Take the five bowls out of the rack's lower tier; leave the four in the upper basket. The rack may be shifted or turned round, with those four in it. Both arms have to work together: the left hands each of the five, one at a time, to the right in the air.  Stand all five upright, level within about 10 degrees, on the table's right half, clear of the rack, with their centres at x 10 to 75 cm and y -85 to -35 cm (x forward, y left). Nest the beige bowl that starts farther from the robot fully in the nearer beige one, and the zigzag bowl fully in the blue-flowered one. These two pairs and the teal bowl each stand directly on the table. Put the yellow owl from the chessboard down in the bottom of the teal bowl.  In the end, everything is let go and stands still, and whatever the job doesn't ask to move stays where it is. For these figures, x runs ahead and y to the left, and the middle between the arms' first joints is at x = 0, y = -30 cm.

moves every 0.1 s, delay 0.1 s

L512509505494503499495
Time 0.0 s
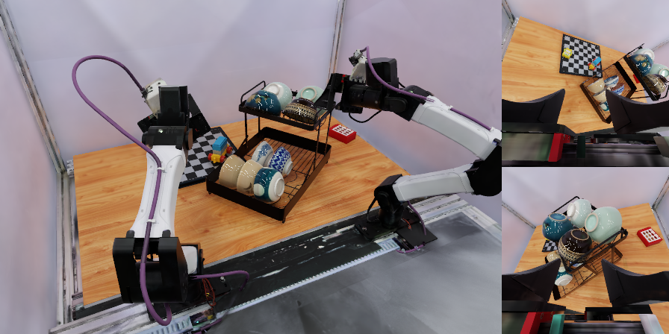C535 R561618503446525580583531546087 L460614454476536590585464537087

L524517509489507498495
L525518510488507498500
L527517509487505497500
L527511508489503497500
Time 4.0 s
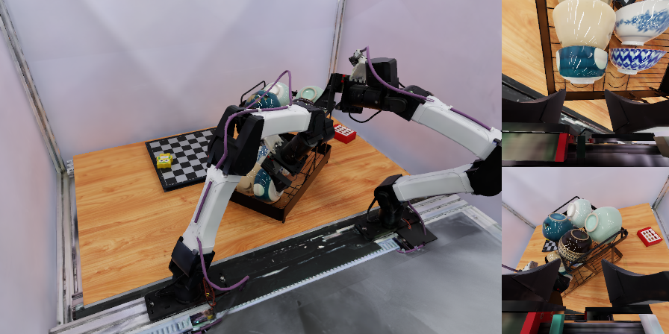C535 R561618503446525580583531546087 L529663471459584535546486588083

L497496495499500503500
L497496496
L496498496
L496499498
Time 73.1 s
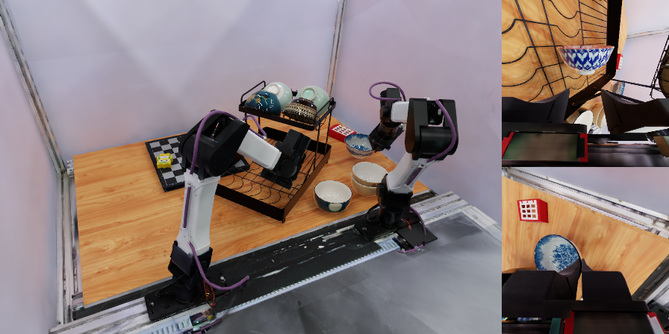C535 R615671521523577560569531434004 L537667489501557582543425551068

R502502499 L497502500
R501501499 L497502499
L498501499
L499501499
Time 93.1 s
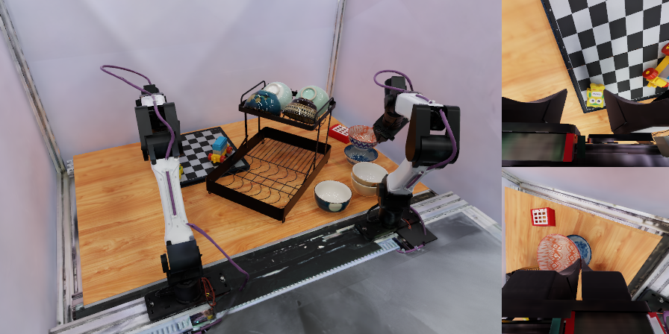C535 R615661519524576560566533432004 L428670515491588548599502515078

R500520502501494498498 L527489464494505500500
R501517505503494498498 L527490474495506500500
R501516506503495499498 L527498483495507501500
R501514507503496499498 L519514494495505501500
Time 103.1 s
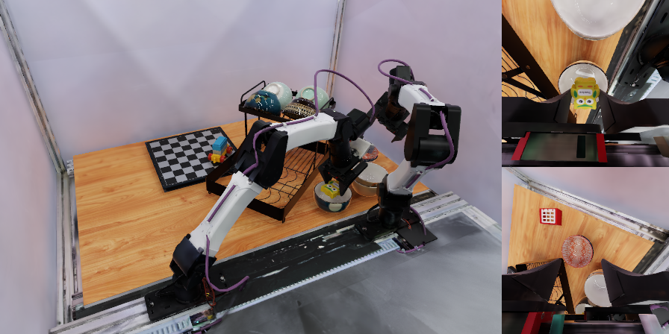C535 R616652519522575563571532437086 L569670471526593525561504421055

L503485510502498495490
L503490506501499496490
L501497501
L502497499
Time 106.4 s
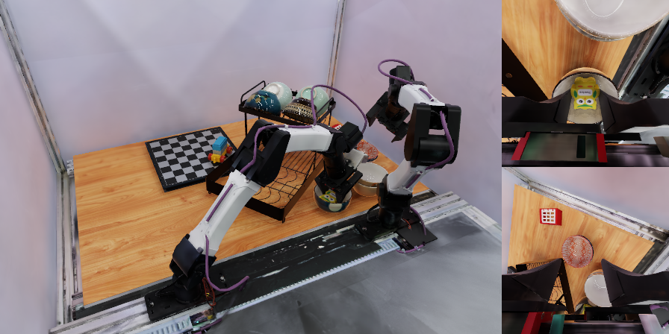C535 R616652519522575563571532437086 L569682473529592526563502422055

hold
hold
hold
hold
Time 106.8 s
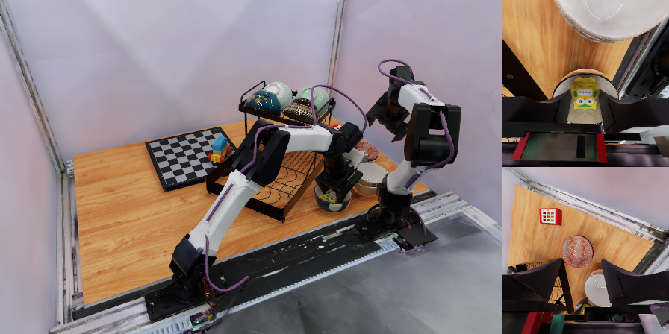C535 R616652519522575563571532437086 L569681473530592527563502423055

hold
hold
hold
hold
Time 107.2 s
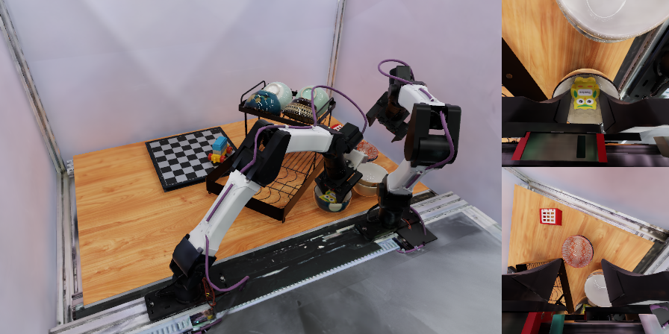C535 R616652519522575563571532437086 L569682473529592527564503423055

L500500500500500500514
L500500500500500500509
L500500500500500500507
hold
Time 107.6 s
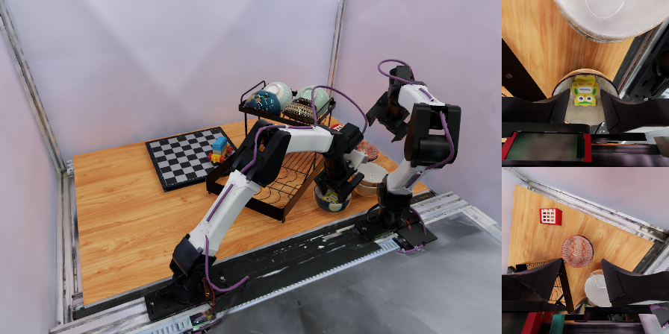C535 R616652519522575563571532437086 L569682473529592528564503423065

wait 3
L499487499
L499474499
L497461498
L497450498
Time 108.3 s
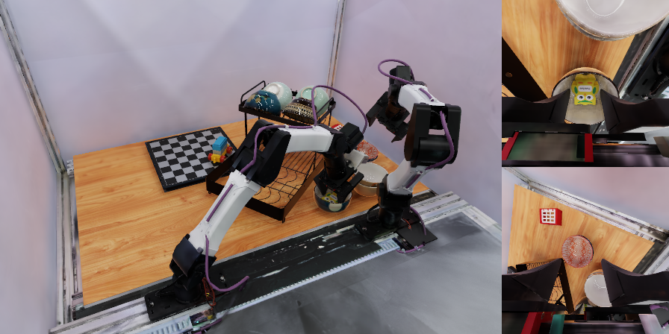C535 R616652519522575563571532437086 L569681473528592527564503423064

L494446495
L490449492
L486454488499500501523
L483458486498500502523
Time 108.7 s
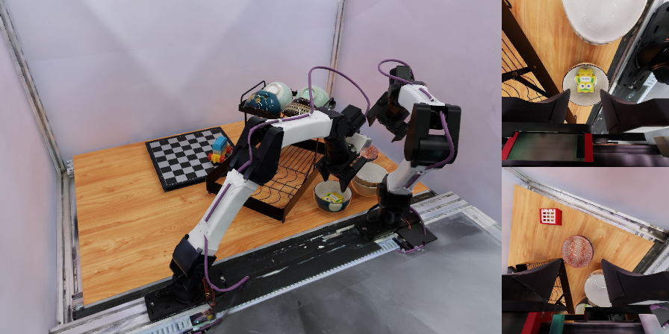C535 R616652519522575563571532437086 L569666472531591529564503423067

L479461483498500502517
L478461482
L483471486
L488484490
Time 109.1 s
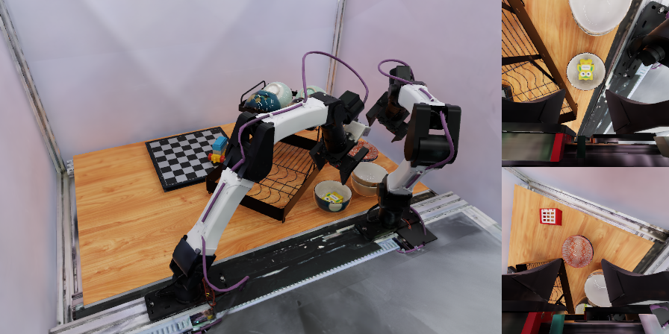C535 R616652519522575563571532437086 L564654469531591529564503423086

L493498494498501503500
L495507495497501504500
L496508496497501504500
L497508497497501503500
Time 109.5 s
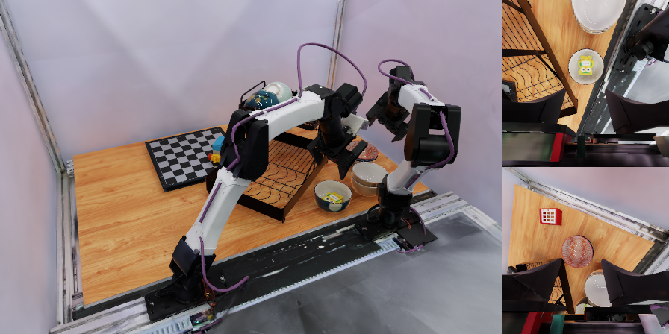C535 R616652519522575563571532437086 L562650467531590529564503423086

L498507498498501502500
L500506499
L501506500
L501505500
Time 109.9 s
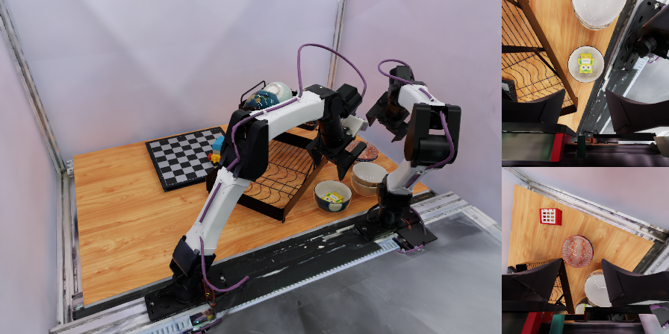C535 R616652519522575563571532437086 L561650467530591528564503423086

L501505501
L501505501
L501504501
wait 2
L500498501
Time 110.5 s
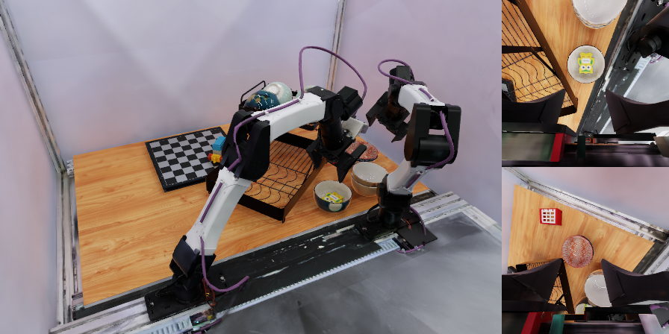C535 R616652519522575563571532437086 L561652467529592527564503423086

L500498501
L500498501
L500498501
L501498501
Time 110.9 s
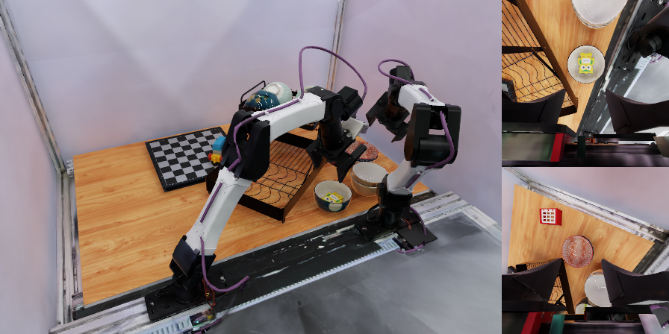C535 R616652519522575563571532437086 L561652467529592527563503423086

L501498501
L501498501
L500498501
L501498500
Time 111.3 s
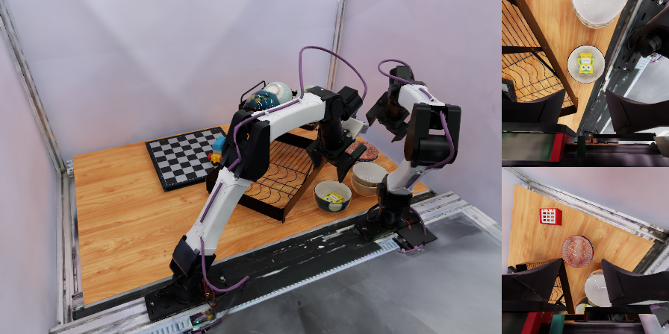C535 R616652519522575563571532437086 L561652467529592527563503423086

L500498500
L500498501
hold
L500498500
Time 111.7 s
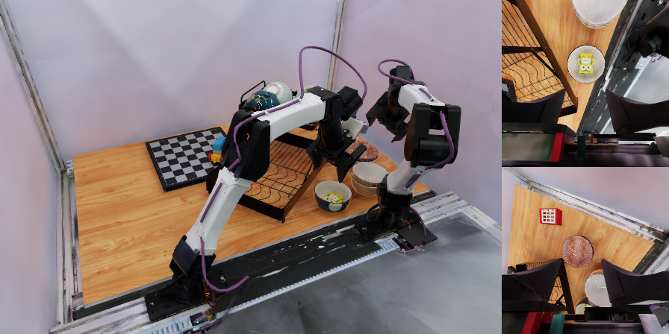C535 R616652519522575563571532437086 L561652467529592527563503423086

L501498500
L501498500
hold
L500498501
done
